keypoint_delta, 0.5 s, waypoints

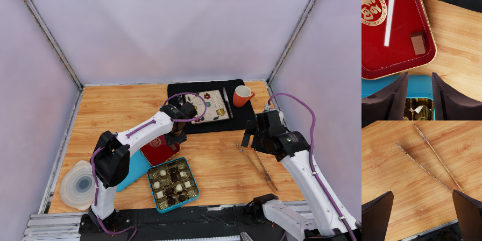R 310 690 343, 21 80 56, 95 -3 -31, 84. L -20 786 401, -10 95 30, 95 0 31, 33. Camera 874, 1 83 55, 100 -1 0

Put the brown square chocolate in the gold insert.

R500500500500500500500500500 L500548520468500501486498483
